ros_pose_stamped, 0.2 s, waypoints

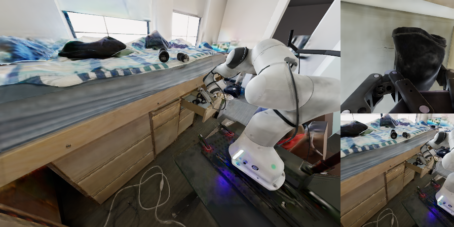R 664 -364 -489, 56 25 -79, 75 25 61, 49. Camera -48 488 111, 66 -46 -59, -54 -84 4
pose: {position: {x: 0.6637, y: -0.3637, z: -0.4887}, orientation: {x: 0.548, y: 0.772, z: 0.277, w: 0.166}}
gripper: {position: 0.0492}

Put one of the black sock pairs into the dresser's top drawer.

pose: {position: {x: 0.6736, y: -0.3666, z: -0.5085}, orientation: {x: 0.555, y: 0.769, z: 0.271, w: 0.166}}
gripper: {position: 0.0109}
